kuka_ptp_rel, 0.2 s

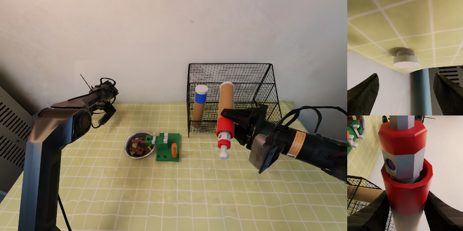R joints 4 65 -26 -69 -49 -46, 274 -107 261, 62 77 -16, 4 18 98, 41. L joints -3 143 -113 53 60 81, 539 446 60, 25 72 -64, -94 33 0, 66. Camera 20 22 548, 69 2 -73, 1 -100 -2

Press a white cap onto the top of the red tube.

R: GRIP(0.0)
L: PTP_REL {A1 1.71, A2 3.47, A3 -3.27, A4 0.20, A5 -1.30, A6 0.87}
L: GRIP(66.1)
